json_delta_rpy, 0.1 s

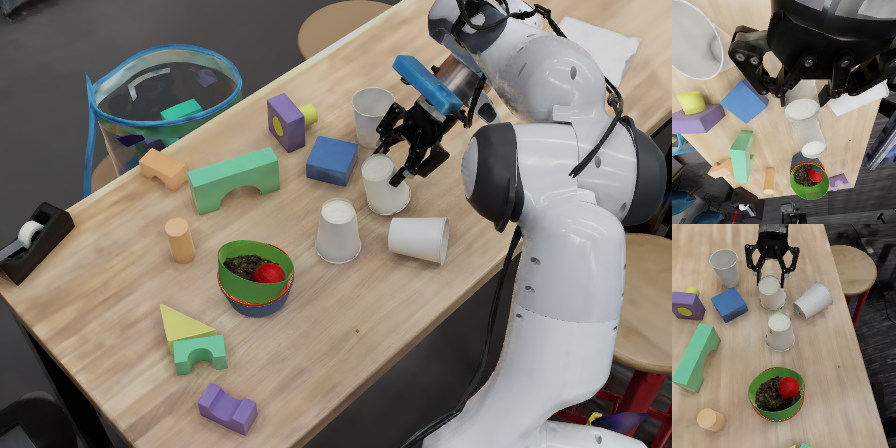R 566 -211 86, 2 76 -65, -100 4 2, 59. Camera -187 394 1130, 52 -35 -78, -56 -83 0

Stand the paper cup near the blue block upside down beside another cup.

{"arm": {"position": {"x": 0.9, "y": 3.5, "z": -0.3}, "rotation": {"roll": 2.0, "pitch": -0.1, "yaw": 0.1}, "grip": 0.65}}
